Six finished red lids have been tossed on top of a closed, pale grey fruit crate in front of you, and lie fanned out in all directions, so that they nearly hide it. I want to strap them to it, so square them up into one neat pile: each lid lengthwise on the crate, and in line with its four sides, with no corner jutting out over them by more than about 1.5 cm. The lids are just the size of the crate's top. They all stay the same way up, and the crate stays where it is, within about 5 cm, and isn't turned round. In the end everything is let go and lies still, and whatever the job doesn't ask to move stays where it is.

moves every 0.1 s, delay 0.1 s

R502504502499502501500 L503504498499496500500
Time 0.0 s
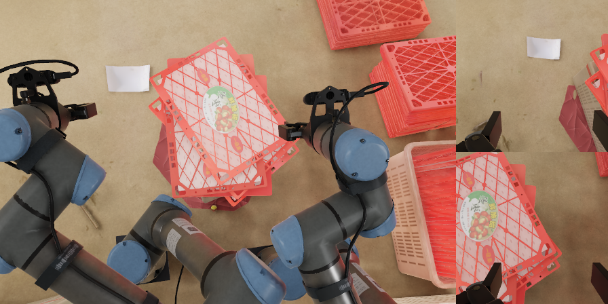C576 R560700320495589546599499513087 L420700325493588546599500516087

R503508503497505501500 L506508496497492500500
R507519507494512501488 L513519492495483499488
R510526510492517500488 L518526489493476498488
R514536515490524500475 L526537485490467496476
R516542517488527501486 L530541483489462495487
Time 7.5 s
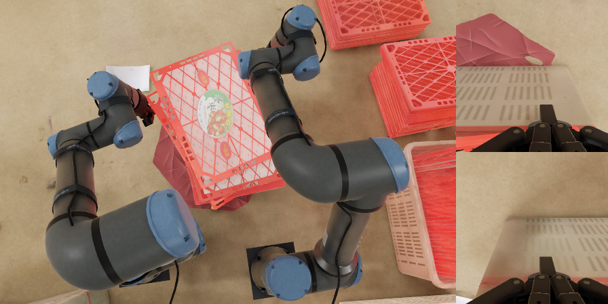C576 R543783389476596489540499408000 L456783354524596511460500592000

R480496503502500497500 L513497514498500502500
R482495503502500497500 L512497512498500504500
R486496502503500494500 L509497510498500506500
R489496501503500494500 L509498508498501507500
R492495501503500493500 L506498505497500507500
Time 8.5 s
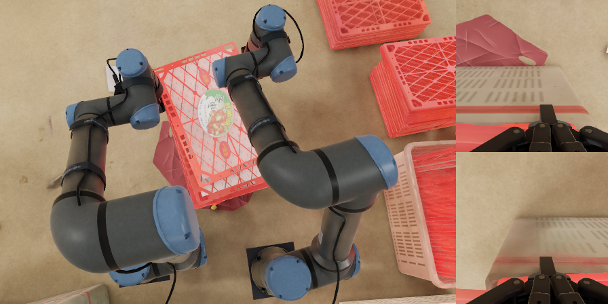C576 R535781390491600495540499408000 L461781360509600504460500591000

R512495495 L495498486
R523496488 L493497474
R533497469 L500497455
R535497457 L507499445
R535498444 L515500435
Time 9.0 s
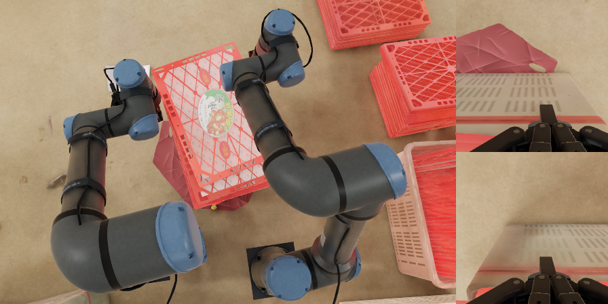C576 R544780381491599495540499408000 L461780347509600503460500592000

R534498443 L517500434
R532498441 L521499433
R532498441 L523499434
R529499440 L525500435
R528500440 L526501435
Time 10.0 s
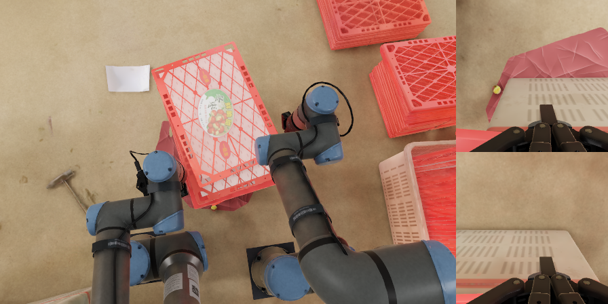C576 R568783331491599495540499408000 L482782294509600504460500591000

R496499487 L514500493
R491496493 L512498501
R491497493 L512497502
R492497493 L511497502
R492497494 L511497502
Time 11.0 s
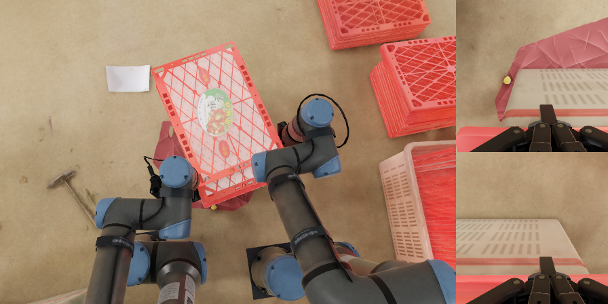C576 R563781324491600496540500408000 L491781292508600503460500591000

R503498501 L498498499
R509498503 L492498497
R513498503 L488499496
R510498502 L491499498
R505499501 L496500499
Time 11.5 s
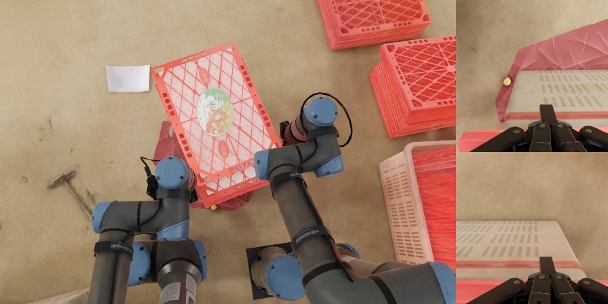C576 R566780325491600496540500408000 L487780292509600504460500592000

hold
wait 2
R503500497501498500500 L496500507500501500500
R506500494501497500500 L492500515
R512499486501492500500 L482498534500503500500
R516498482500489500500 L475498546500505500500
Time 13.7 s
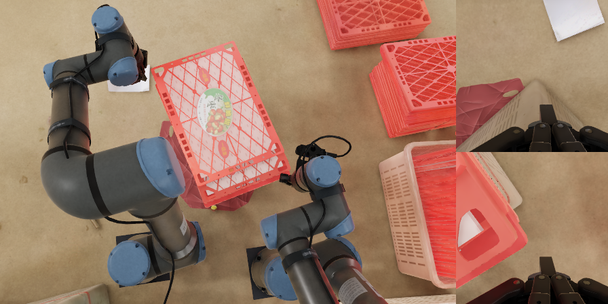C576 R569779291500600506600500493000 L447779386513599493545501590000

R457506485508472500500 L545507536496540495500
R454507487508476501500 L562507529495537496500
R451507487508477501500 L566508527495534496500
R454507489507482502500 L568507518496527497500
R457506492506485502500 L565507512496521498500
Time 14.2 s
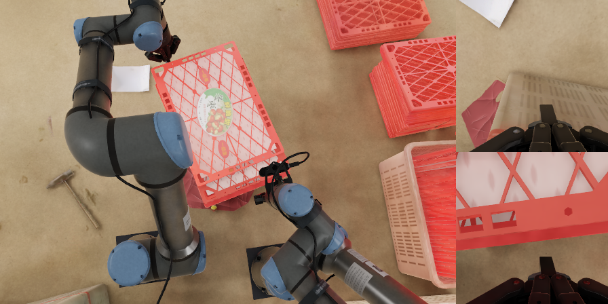C576 R548782285494598518595500532000 L472782400512597479586500551000

R470504495504491502500 L548505504497513499500
R478502497503494501500 L534504502498508499500
R491501499 L515502499499503499500
R496502499 L508501500
hold
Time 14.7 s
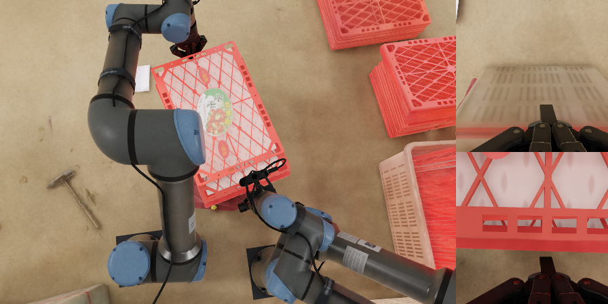C576 R539783283490597521591500541000 L486784401511596475591500541000

hold
hold
hold
R498499507 L503499494
R495498514 L505498489
R494497519 L507496484501500501500
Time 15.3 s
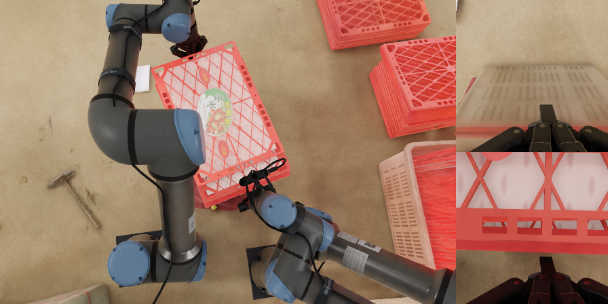C576 R538783285490597521591500541000 L487784400511596475591500541000

R493497518499500500500 L507495485
R494497517498500499500 L507495486503500502500
R494496515497500499500 L506496488504501502500
R495496512496500498500 L505496491507501503500
R496496510495500498500 L504496493508500503500
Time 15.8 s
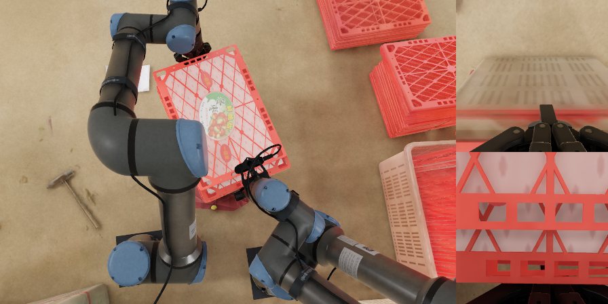C576 R536782292492598517591500541000 L490783394508598479592501540000

R497497507494500498500 L503496495508500503500
R498496505494500498500 L503496495507500503500
R499496503495500498500 L502496497506500502500
R499496504497500498500 L502495497505500502500
R500497501 L500496501
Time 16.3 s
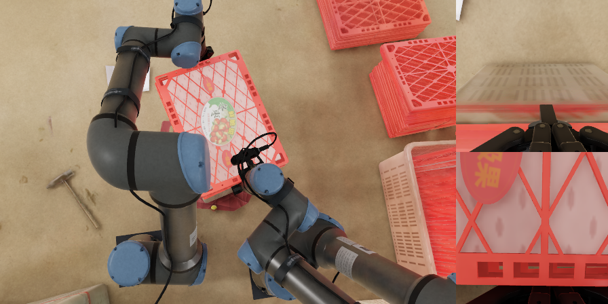C576 R535781294496600509591500541000 L490781393504599490591500541000

R500497498 L499497502
R500497498 L500500502
hold
hold
hold
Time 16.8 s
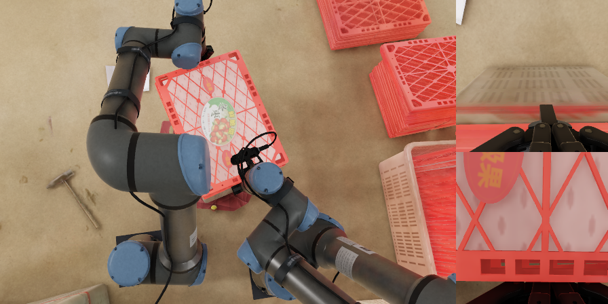C576 R535780293496600509591500541000 L490781393503600491592501540000

hold
R504497494 L498496506
R508493488501500501500 L495492511
R520478483503500502514 L490479524498500499514
R530465483506501503505 L485468532496500498505
R544454491508503503526 L484457538494500497525
R552453499509504504515 L484455535492500497514
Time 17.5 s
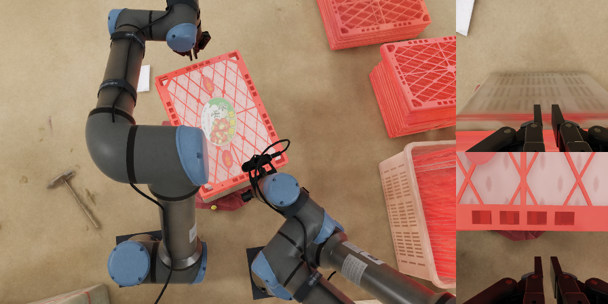C576 R545770287493599515592500540007 L486770404506599487592500540007

R559457510509506504540 L488458528491500496540
R561462514510506504536 L490463521490500496535
R558470520509507503540 L495471511490500496540
R554476521508506502540 L497476507490500496540
R539485518505505501540 L499485501493500497540
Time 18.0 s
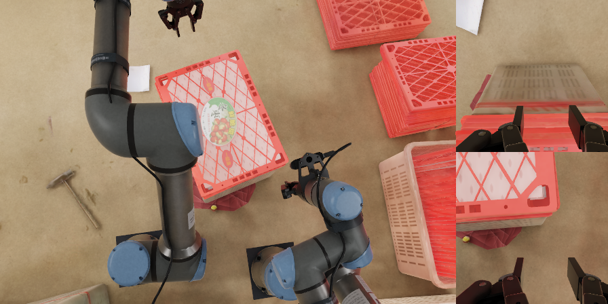C576 R572754294490595529595500531059 L482754413512595472592500540059

R527490513504503501529 L499491500495499498529
R511496506502502501516 L500497499498500500517
R505498503 L500499500499500500505
hold
hold
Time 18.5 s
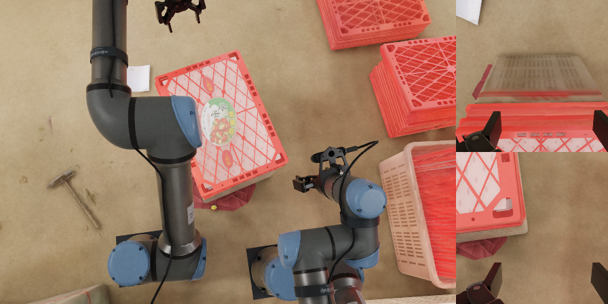C576 R578751297490594533596500528087 L481751413513594468592501540088

hold
hold
hold
hold
hold
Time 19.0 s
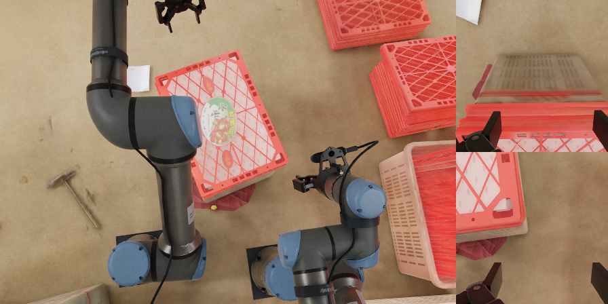C576 R578751298490594533596500528087 L482752413513594468592501540088

hold
hold
hold
hold
hold
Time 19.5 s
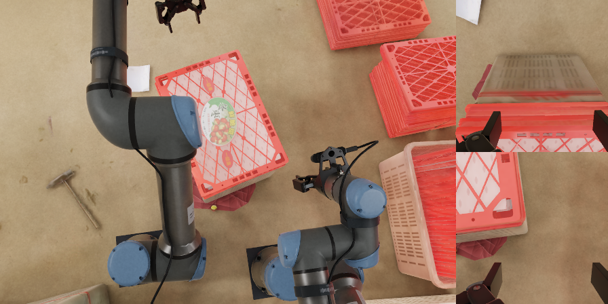C576 R578751298490594533596500528087 L482751413513594468592501540088

hold
hold
hold
hold
hold
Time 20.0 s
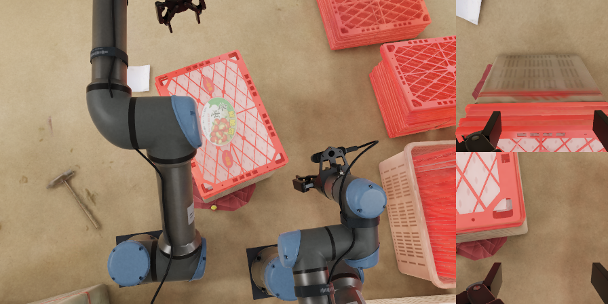C576 R578751298490594533596500528087 L482751413513594468592501540088

done
